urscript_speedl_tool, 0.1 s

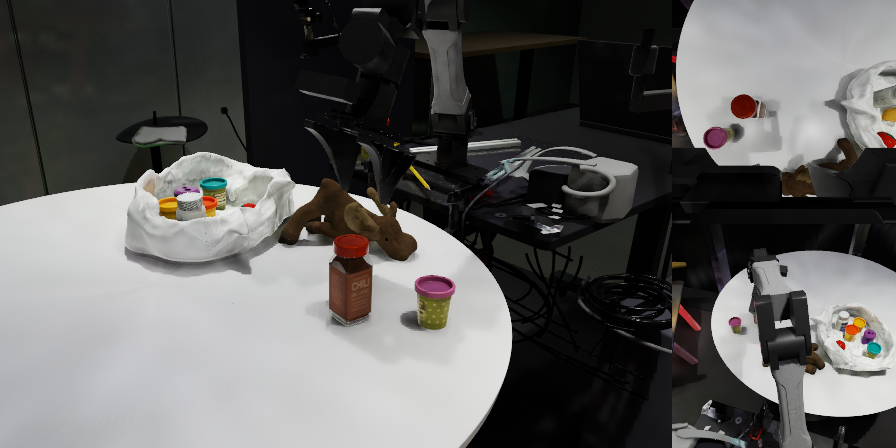R 43 279 823, -30 92 -26, -68 -1 73, 74. Camera 414, 0 37 93, 100 0 0

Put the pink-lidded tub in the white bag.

speedl(in_tool([0.047, -0.260, 0.032, 0.45, 0.20, -0.75]), a=5)
rq_move(0)
